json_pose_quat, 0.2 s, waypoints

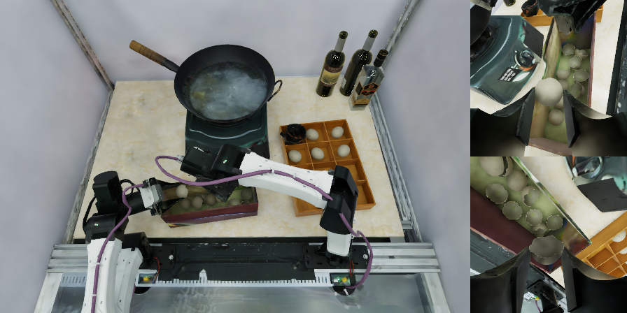R 179 28 171, 37 14 -92, 81 -54 24, 39. L 158 174 176, 40 -89 -21, -91 -34 -25, 39. Camera -154 -25 959, 48 3 -88, 0 -100 -4
{"right": {"position": [0.179, 0.028, 0.171], "rotation": [0.027, 0.856, 0.477, 0.200], "gripper": 0.039}, "left": {"position": [0.158, 0.174, 0.176], "rotation": [0.272, 0.590, -0.505, 0.568], "gripper": 0.039}}

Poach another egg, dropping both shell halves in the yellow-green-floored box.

{"right": {"position": [0.180, 0.028, 0.172], "rotation": [0.027, 0.856, 0.476, 0.202], "gripper": 0.029}, "left": {"position": [0.157, 0.174, 0.177], "rotation": [0.273, 0.590, -0.505, 0.568], "gripper": 0.028}}
